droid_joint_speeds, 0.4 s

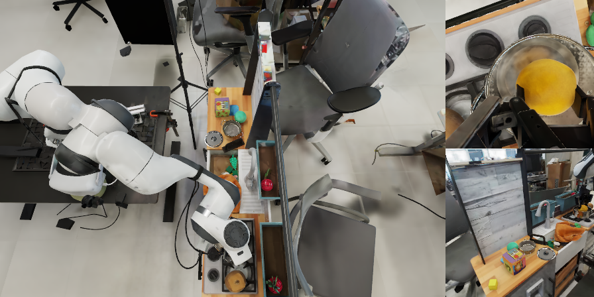R joints -32 73 1 -54 -3 124 -14, 649 -385 101, -5 2 -100, 26 96 1, 53. Camera 632 -429 1096, -2 40 -92, 100 5 0

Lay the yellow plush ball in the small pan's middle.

[0.03, -0.01, 0.00, 0.11, 0.00, -0.14, 0.02, 0.86]
